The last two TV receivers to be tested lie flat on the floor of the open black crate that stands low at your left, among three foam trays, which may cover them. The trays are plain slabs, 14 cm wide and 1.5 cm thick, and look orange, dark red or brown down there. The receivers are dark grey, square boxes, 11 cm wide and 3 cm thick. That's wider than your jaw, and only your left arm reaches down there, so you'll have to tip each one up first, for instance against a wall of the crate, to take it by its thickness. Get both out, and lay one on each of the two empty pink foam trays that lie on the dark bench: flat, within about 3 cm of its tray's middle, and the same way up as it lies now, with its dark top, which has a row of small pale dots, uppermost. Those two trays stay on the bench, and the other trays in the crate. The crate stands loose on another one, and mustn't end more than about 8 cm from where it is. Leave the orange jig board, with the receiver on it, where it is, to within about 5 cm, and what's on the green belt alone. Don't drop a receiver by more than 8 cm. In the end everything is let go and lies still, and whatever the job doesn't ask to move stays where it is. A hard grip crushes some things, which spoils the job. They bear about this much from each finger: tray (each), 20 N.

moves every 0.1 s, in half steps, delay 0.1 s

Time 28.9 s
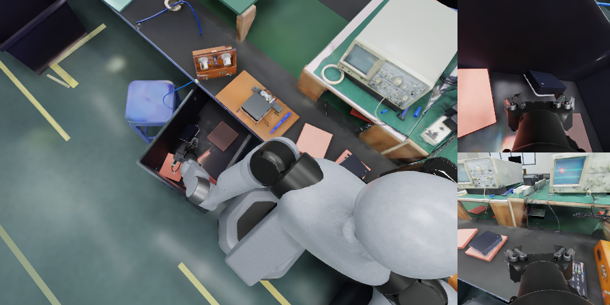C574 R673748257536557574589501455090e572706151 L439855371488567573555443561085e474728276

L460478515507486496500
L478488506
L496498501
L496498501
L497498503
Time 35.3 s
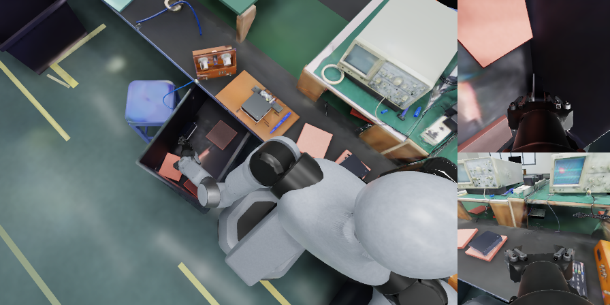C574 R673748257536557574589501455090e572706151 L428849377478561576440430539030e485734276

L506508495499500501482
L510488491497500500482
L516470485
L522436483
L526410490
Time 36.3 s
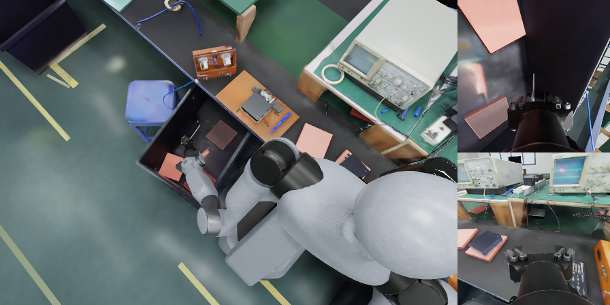C574 R673748257536557574589501455090e572706151 L436829371478562575440431540030e486725251

hold
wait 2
L512466495501510504490
L521434487503520506490
L529396479504532510490
L535372476504538513490e432390432
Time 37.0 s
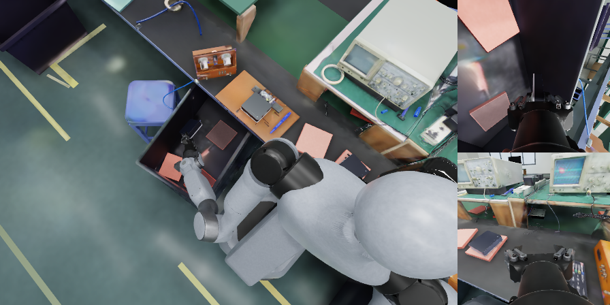C574 R673748257536557574589501455090e572706151 L440818369486561578449428547030e481716245

L541362474506540513490e428376438
L548364476506542513490
L557374476505540512490
L561376478507540510490e453376472
L573382480509540510490e456376483
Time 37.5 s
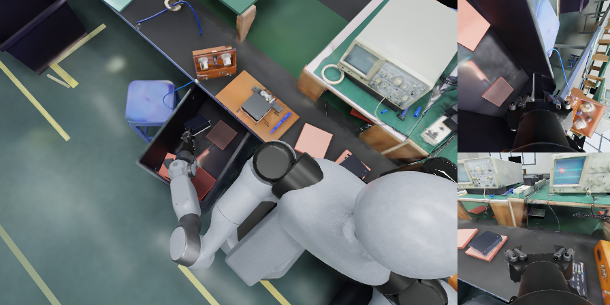C574 R673748257536557574589501455090e572706151 L452784363509555583475421556030e469689232

L585390481509540510490
L597396483509542508490
L598394487514540506490e476398503
L600406489514538506490e471398515
L612426481508540506490
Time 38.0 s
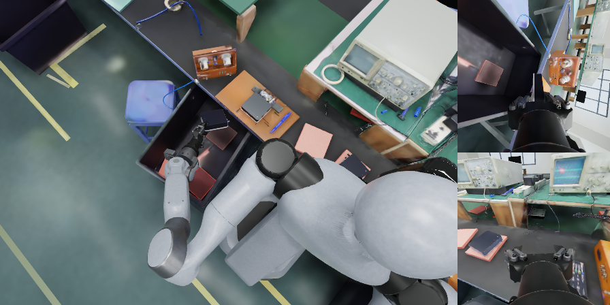C574 R673748257536557574589501455090e572706151 L476757359535548581502414551030e461664231

L620444481508536500490
L624456486510534499490e474454531
L633478483507534496490e459464547
L640496477504534496490
L641502478506530495490
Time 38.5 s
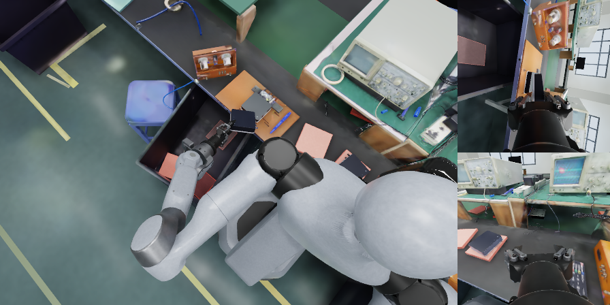C574 R673748257536557574589501455090e572706151 L508749354559543568517411542030e454655239

L645500483506530492490e454520565
L647504484503530492490e443524586
L646508477502532493490
L644510481503530492490
L644510484503528492490
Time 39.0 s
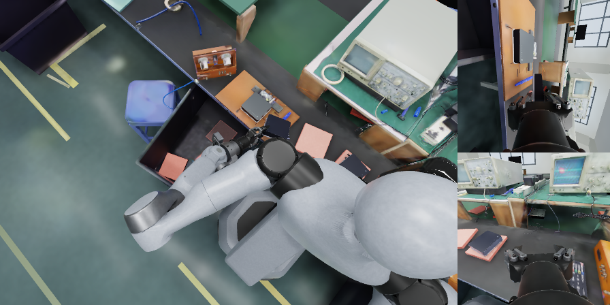C574 R673748257536557574589501455090e572706151 L544752349577537551522408533030e446666254

L642514485502526490490
L641516487502524490490
L624526491500520492490
L608530492500518492490
L582540496500512494490
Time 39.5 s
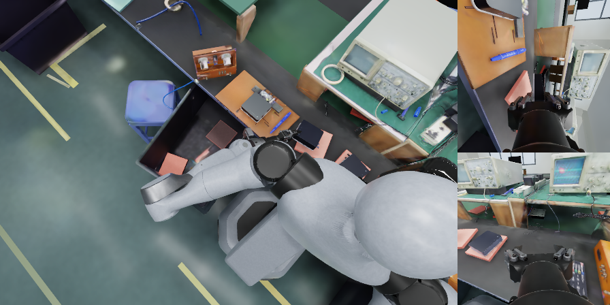C574 R673748257536557574589501455090e572706151 L577758345589531534522407528030e446690269

L565544501500508497490
L538542504
L518532505
L505518503
L501504501
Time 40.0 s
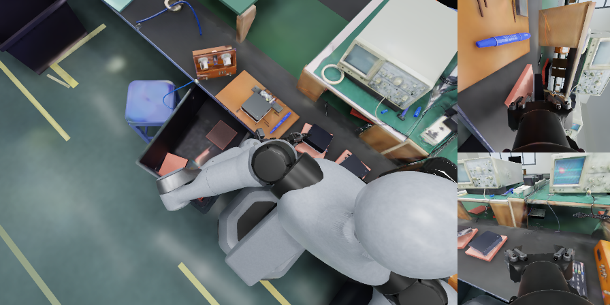C574 R673748257536557574589501455090e572706151 L586766345590531531522406528030e451703276

hold
hold
L501502501500500500506
L501506501
L503500503501502504514
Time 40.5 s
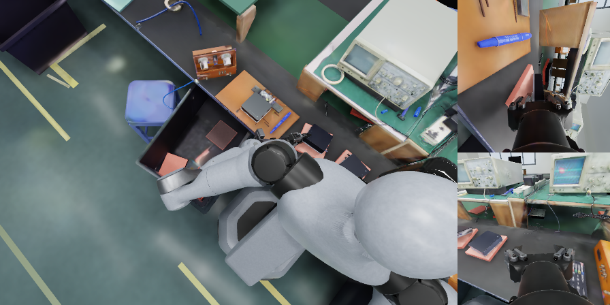C574 R673748257536557574589501455090e572706151 L586767345590531531523407527032e451703276

L503494503502502511512
L500494503504504523519
L496498496505504530512
L491498492505506530514
L487500488505506530509
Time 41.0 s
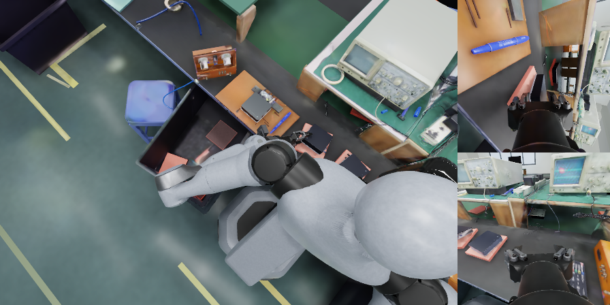C574 R673748257536557574589501455090e572706151 L585768345583548529543413524054e449700278

L478502490506504524507
L473500484503504516500
L460500485501502507500
L454496485
L451472487
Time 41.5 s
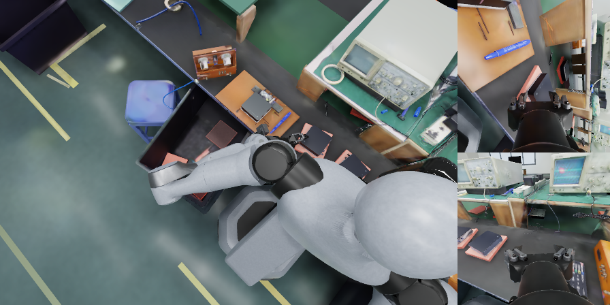C574 R673748257536557574589501455090e572706151 L577768341577557528553418521061e445691277

L452444492500498500500
L450428507503494495519e486420445
L444428518506490492519e495420435
L449446521505490493522
L461462516503492495512
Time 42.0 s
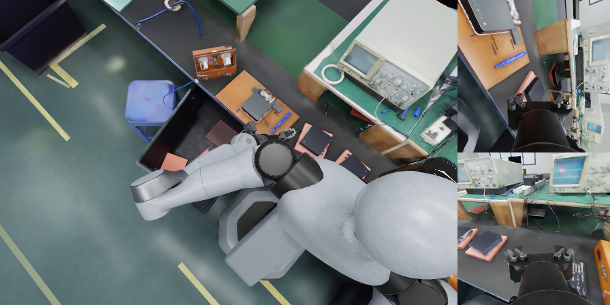C574 R673748257536557574589501455090e572706151 L565751343579552534547414521083e442675267

L478482512501496499507
L491496502
hold
hold
hold
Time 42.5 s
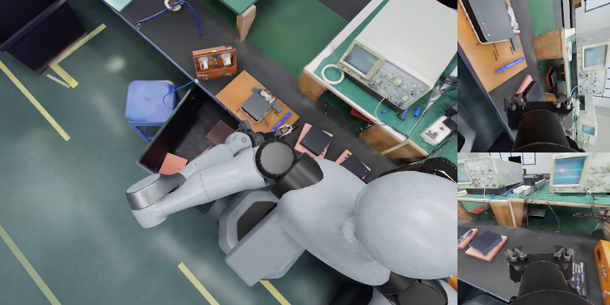C574 R673748257536557574589501455090e572706151 L562749344578551536546414522089e442670264

hold
hold
hold
hold
hold
hold
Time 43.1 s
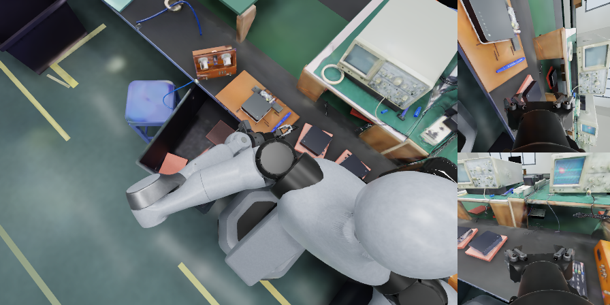C574 R673748257536557574589501455090e572706151 L562749344578551536546414522089e442670264

hold
hold
hold
hold
hold
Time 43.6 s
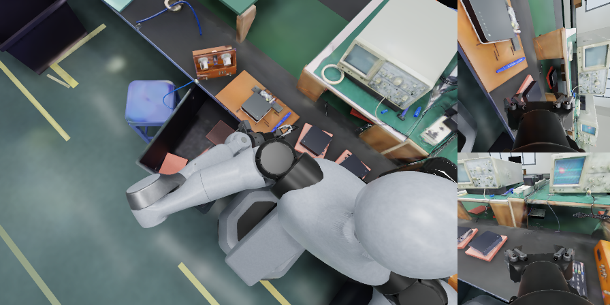C574 R673748257536557574589501455090e572706151 L562749344578551536546414522089e442670264

hold
hold
hold
hold
hold
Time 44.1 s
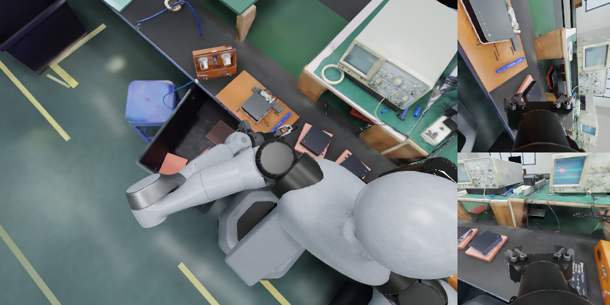C574 R673748257536557574589501455090e572706151 L562749344578551536546414522089e442670264

done
